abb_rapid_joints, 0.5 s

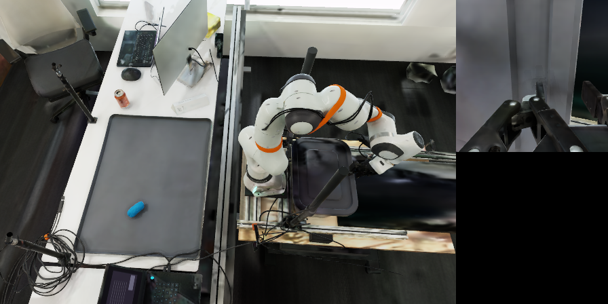R joints 43 -4 135 -126 2 109 87, 438 -17 228, -34 -1 -94, 94 0 -34, 46. Camera -101 -597 1481, -4 46 -89, 100 7 0
MoveAbsJ [43.3,-4.4,134.7,-126.3,1.7,109.1,87.1], vmax, fine, tool0;
g_MoveTo 45.9;

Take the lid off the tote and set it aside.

MoveAbsJ [43.4,-3.9,134.7,-126.5,1.7,109.1,87.1], vmax, fine, tool0;
g_MoveTo 6.3;
